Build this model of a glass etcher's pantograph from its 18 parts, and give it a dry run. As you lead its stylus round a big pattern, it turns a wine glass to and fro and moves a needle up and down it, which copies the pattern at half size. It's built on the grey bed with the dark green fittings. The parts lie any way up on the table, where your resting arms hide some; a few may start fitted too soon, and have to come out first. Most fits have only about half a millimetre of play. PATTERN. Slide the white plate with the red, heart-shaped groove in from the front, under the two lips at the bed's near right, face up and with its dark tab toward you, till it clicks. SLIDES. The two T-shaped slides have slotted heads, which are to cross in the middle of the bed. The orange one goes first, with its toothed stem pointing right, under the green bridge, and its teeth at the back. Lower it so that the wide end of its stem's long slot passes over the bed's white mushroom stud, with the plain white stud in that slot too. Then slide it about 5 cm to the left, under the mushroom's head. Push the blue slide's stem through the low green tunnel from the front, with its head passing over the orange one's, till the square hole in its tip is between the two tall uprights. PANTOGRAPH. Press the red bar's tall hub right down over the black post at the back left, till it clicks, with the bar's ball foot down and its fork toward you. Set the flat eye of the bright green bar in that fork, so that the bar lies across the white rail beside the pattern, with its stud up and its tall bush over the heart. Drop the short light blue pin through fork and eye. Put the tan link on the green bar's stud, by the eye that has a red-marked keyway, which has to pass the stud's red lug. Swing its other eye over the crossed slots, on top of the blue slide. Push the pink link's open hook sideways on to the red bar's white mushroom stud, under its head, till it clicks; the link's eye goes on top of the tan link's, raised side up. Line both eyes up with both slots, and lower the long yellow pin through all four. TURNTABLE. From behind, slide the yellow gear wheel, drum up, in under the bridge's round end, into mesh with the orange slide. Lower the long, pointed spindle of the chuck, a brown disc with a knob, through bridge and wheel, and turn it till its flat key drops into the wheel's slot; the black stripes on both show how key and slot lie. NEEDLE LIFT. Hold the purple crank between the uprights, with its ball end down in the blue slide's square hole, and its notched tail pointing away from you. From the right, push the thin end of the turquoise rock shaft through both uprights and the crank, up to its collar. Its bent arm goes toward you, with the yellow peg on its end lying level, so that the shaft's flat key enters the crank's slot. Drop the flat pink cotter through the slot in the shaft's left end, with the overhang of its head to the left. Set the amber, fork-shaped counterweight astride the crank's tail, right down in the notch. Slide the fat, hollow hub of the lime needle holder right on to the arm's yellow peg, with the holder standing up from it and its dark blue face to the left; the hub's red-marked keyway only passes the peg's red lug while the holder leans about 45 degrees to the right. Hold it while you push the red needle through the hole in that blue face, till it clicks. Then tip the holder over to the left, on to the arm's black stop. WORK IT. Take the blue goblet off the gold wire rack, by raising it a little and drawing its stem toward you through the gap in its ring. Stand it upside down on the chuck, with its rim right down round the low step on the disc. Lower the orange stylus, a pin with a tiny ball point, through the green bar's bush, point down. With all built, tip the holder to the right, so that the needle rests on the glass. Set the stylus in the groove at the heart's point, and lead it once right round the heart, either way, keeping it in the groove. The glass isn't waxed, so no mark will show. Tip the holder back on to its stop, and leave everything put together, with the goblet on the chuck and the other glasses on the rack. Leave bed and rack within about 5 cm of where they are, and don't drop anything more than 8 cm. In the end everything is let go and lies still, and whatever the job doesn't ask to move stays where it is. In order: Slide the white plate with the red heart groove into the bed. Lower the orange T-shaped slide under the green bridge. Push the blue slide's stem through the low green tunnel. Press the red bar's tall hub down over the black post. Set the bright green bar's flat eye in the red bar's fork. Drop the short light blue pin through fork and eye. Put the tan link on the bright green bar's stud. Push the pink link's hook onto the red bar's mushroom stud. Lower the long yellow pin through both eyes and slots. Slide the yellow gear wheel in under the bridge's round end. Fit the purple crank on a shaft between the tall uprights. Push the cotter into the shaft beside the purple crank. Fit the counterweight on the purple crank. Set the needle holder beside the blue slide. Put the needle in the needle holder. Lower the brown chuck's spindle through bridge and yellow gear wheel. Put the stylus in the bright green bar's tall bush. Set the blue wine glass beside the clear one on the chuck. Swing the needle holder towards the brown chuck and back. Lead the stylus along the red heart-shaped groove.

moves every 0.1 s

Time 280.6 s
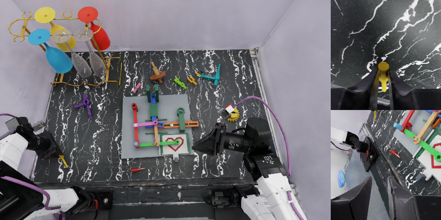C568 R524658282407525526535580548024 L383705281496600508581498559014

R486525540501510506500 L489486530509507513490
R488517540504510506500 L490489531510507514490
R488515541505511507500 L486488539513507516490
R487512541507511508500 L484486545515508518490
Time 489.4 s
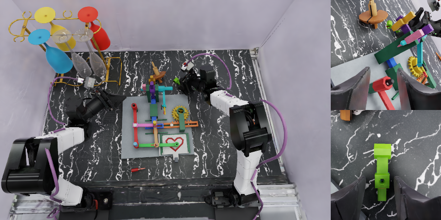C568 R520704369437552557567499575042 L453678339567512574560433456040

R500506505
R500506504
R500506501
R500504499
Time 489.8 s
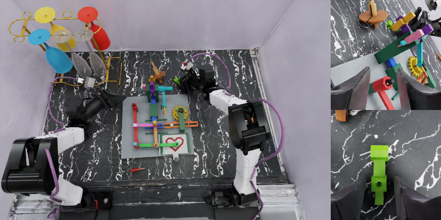C568 R520706370437553557567499574042 L453678339567512574560433456040

hold
hold
hold
hold
R500499500500500500460
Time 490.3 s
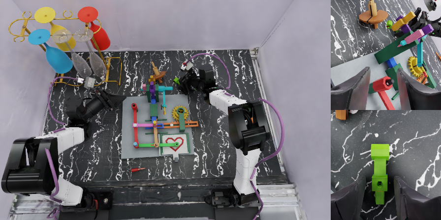C568 R520706370437554557567500574036 L453678339567512574560433456040

R500499500500500500460
R500499501500500500471
R500499501500500500481
R500499501500500500481
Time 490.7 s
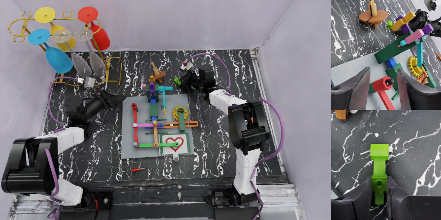C568 R520706370437554556567500574020 L453678339567512574560433456040

R500499501500500500481
hold
R500492501
R500486500
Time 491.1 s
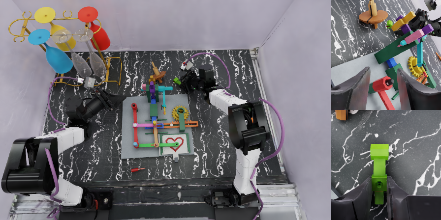C568 R520706370438554556567500574020 L453678339567512574560433456040

R500476500502498499490
R500466500504496499490
R499453499510490498490
R498440498515484497490
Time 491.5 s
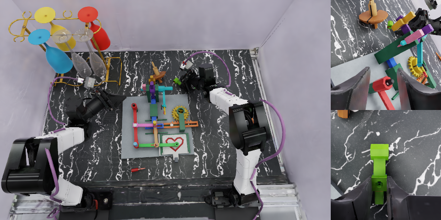C568 R520704369437556554565499576020 L453678339567512574560433456040

R494429495519480497490
R491424492521478497490
R490434490518480498490
R489439484516482498490 L499499497499501501508
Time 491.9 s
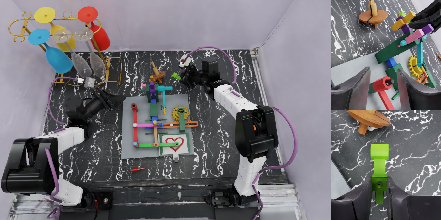C568 R518688368430550551551485585020 L453678339567512574560433456041

R488443480515482498490 L499498494498503502508
R486443475514482497490 L499498491498504502506
R488452479512485498490 L499496492499504502500
R484453475511486499490 L498492488499506504500
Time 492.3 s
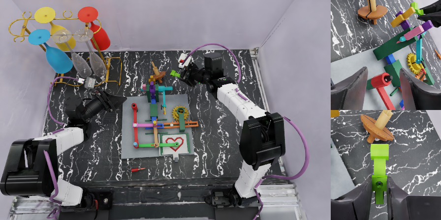C568 R516677363426548547540475588020 L453679338568514572559432457047

R482454473511486499490 L498491484498507505500
R481451469511485498490 L498490479497509506500
R484455472510487499490 L499491483498508505500
R484455470510487499490 L502489479497510506500
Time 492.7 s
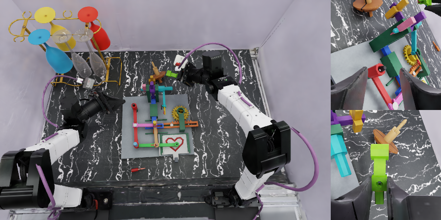C568 R511668357422546543530467590020 L453676333571519567560433456047

R483457469510487499490 L505487476495512507500
R482456465510486499490 L507481471494514508500
R484460469509488499490 L506480477497512507500
R479453461512485499490 L514474470494515508500
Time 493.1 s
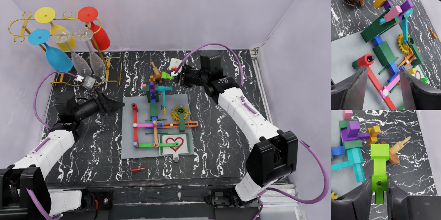C568 R506659350419545538520460589020 L454671327576526560560435453047

R475448455514483498490 L522471462490517510500
R469445446517479497490 L532461459487521511500
R465443441519477497490 L540453458487523512500
R469454445520476497490 L538461465485522512500
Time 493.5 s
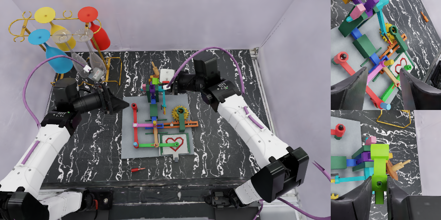C568 R496647336415543529503447585020 L464655321582536545557438446047

R475468452519476496490 L533475471483520512500
R486482467514482497490 L519496479483514510500
R491496475513482496490 L514508486483512510500
R493502478515481497490 L512509491484511510500
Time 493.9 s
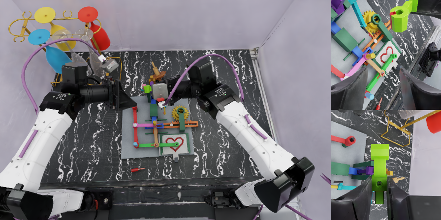C568 R491643328412544521486437576020 L471649319584546528554436445047

R494507479515480497490 L513501497488512509500
R495513480514481497490 L512498499492511508500
R497514482510484498490 L507501495493509507500
R499514485508486499490 L504503493494507506500
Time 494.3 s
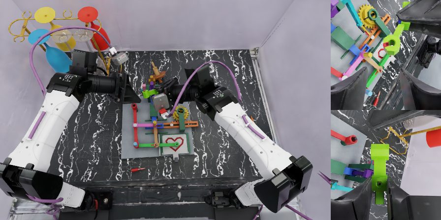C568 R490646325412545514474428565020 L475647321583552518553435445047

R499512487506488499490 L503503493495506505500
R499513488505489499490 L503503494496505504500
R500514489503491499490 L503502495496505503500
R501518490502491499490 L503502495497504503500
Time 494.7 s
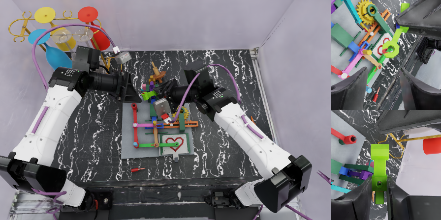C568 R489647324411545511469424557020 L476648321582555514553435445047

R501520490501491499490 L502501495498503502500
R501518491500492499490 L502502494498503502500
R501516492499494500490 L502501495499503502500
R502514492497495500490 L502501495499503501500
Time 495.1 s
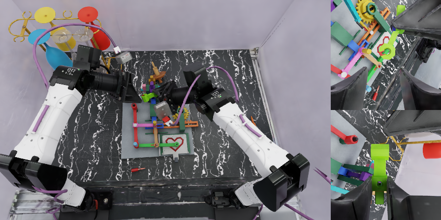C568 R489650324411545509465422553020 L476648321582556513553435446047

R502512491497496500490 L502501496
R502511492497497500490 L502501496
R502511492496497500490 L501501497
R502509493497498500490
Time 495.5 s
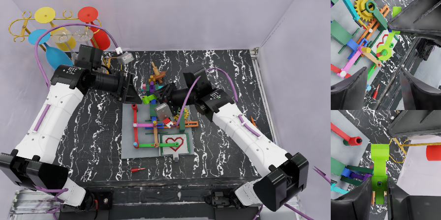C568 R489652323411546506464423553020 L476648320582557511552435445047

R501504495
R500502497
hold
R500497500
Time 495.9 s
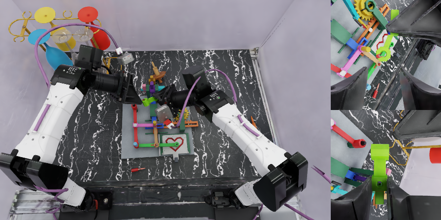C568 R489653321411546504463424554020 L476648320582557511552435445047

R501497500
R501497500
R501498500
R501498500
R501498500
R501498500
R501498500
R500497500 L502501500
R500497500 L504503500500499500500
R500497500 L506505500
R500497500 L509509500499499501500
R500497501 L510512499
R500498501 L510515499497499502500
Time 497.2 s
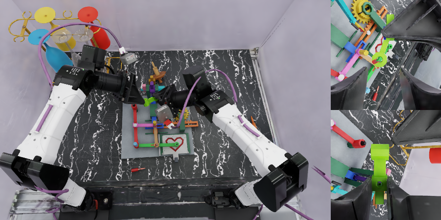C568 R489653321411546504464424554020 L479648320582556510551435443047

L509518500496499502500
L508519502496499503500
L505519503496498503500
L505519503496499503500
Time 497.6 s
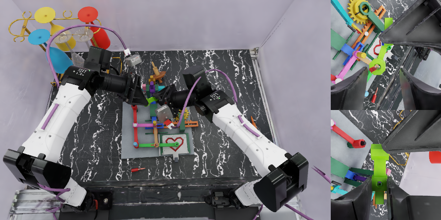C568 R489653321411546504464424554020 L482650320582556508550434443047

L505517502496499503500
L505516502497499503500
L506515502497499503500
L505512503498499502500
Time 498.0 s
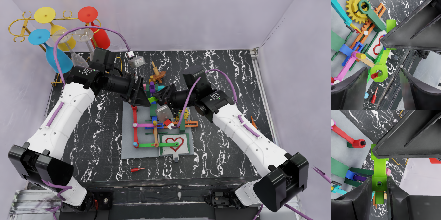C568 R489653321411546504464424554020 L484653319582557505550434444047

L503510503498499502500
L501508504499498502500
L500506504
L500504503
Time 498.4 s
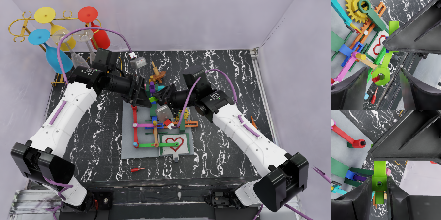C568 R489653321411546504464424554020 L484654320582557504550433445047

L500504503
L500504503
L500504502
L499504501
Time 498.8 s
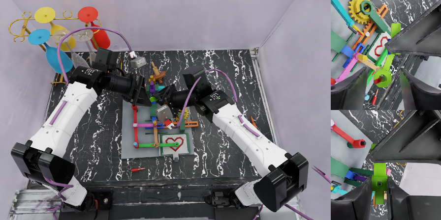C568 R489653321411546504464424554020 L484654321581558506551434445047

L499503500
L499503499
L500503498
L500503498
L500503498
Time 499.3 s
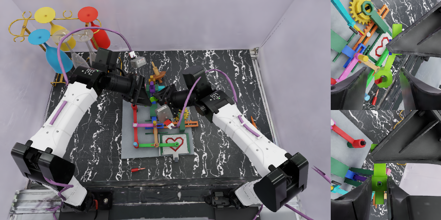C568 R489653321411546504464424554020 L484654321581558506552434445047

L500502498
hold
hold
hold
L500500499499500500460
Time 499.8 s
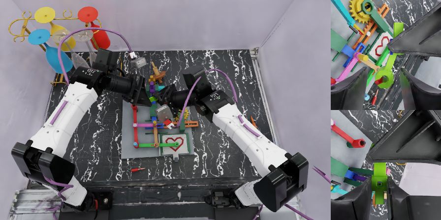C568 R489653322411546505464424554020 L484655320581559506552434445042

L500500499500500500460
L500500500500500500465
L499500500500500500479
L499500500500500500479
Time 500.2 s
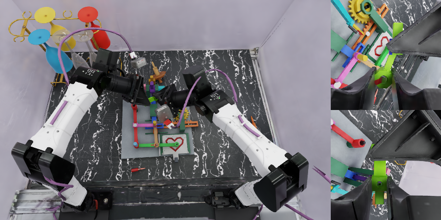C568 R489653322411546505464424553020 L484655320581558506551434446022

L499500500500500500479
R500500500500499501527
R500500500500499501527
R504498499500500501525
R509497498
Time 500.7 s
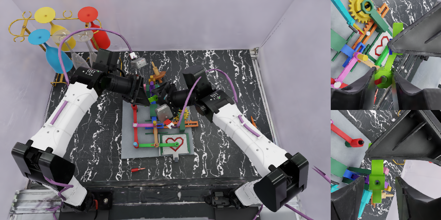C568 R489652322411545506464423553046 L484655320581559506552434446022

R517493497500502501500
R523490495500503501500
R524491492499503501490
R523497489496503500490
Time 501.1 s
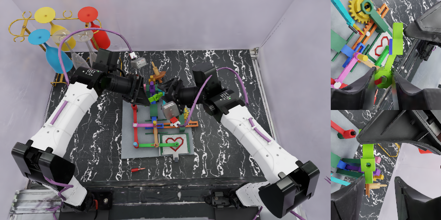C568 R495645324410542512469419550040 L484655320581558506551434446022

R516503489489503500492 L499499500502499500490
R509510489481504500500 L499498500504498500490
R504512490473506500500 L499497500510496500490
R502507492469509502500 L500491502516494499490
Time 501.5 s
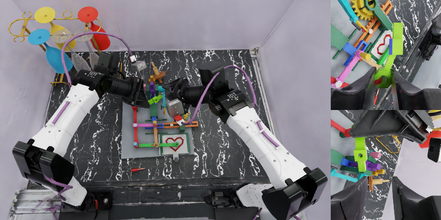C568 R498642323410542513473423558036 L483659319580560506554434447022

R501504494466510503500 L502481504524491498490
R502510495463511502500 L505473507529490497490
R502514494461511502500 L506473510532489497490
R502514494460511502500 L506474514533488497490
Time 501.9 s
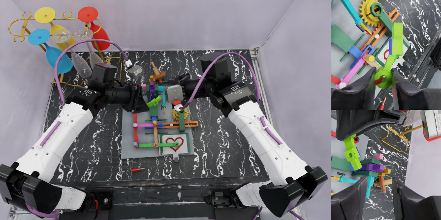C568 R498637324410541513482437576036 L483658316578558524559446439022

R502513493460512502500 L505477517533487497490
R501511493461512502500 L504476518533486497490
R501511493461512502500 L504474518533486496490
R501511492461511502500 L504471518534486496490
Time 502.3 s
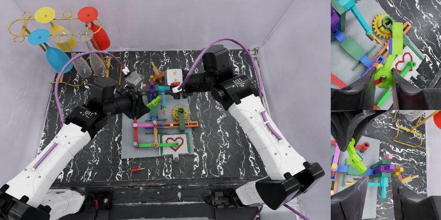C568 R498634324410541512494459591036 L484658316574552544565463434022

R501510493461511502500 L503469518534486495490
R501510493461511503500 L503467518535485495490
R501509493460511503500 L501466518535485494490
R501509493460511503500 L501464518536485494490
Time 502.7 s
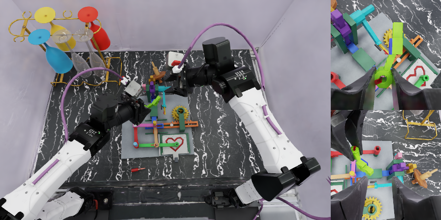C568 R499631325410541511505484599036 L484659316568540561572479434022

R500508493461511503500 L500461517537485494490
R500508493461511502500 L499459517537485495490
R500508492462511502500 L498457515538485494490
R500507494463511503500 L497456514538485494490
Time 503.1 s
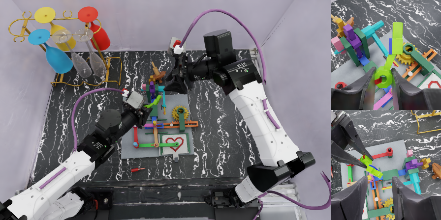C568 R499628326409541510516511598036 L485658317562524575578496437022

R501508494464510502500 L495456513537485494490
R500508494466509502500 L495455511536485493490
R499508495470507502500 L495456511534486493490
R499510494473506501500 L494462509530486493490
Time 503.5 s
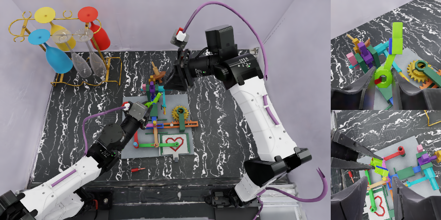C568 R499626326409540510524532592036 L486655319555503584583512445022

R500511494477505501500 L494465507526488494490
R500511496480504501500 L493465505524489493490
R500512496484502500500 L493466504521491493490
R499513497487501500500 L494470502518492494490
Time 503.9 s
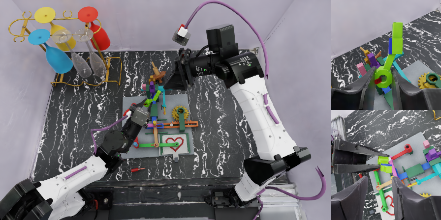C568 R499626325409540509527542587036 L485652320549489587586520454022

R499513497489500500500 L494474501513494494490
R499514497490500500500 L496477500510496495490
R499514498490500500500 L496481500508497495490
R499514498491500499500 L497484500506497496490
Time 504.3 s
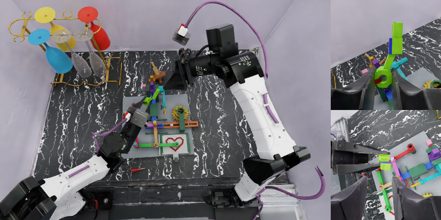C568 R499626325409540508527545585036 L485649320547483587588521457022

R500514499493500499500 L497487500505497496490
R500510499495500499500 L498489499504498497490
R500504498 L499492499503499497490
L499496500
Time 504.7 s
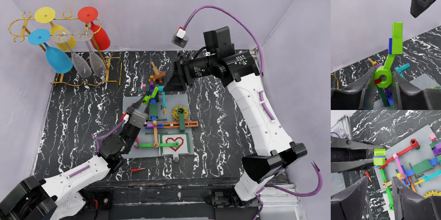C568 R499629325409542506528550582036 L484646320544478587589520460022

hold
hold
L500502500
L500502500
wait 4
R498499500
R496500500501499499500
R492501499
R490502500501498498500
R487503501501498498500
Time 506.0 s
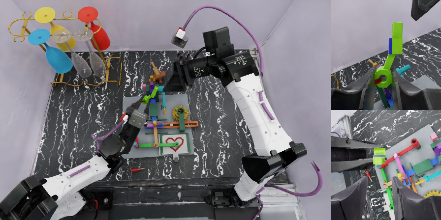C568 R498629325409542505527551582036 L484646320544477587589520460022

R485504502501497498500
R485506502501498498500
R487505503501498498500
R490503503
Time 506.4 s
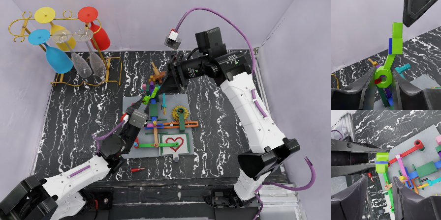C568 R494631324409542501525552582036 L484646320544478587589520460022

R490502504502499498500
R490503503502499498500
R490503503502499498500
R490504503502499498500
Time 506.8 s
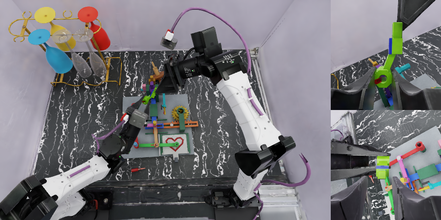C568 R492632324409542499524552582036 L484646320544478587589520460022

R491504504
R493503504
R495501504503500498500
R496500504503500498500
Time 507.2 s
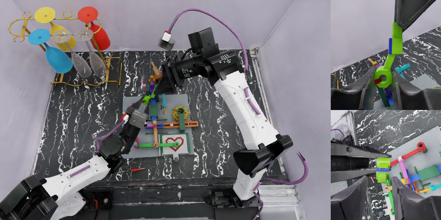C568 R491632324410543498523552582036 L484646320544478587589520460022

R497500505503501498500
R497501504503501498500
R498502503503501498500
R498501503
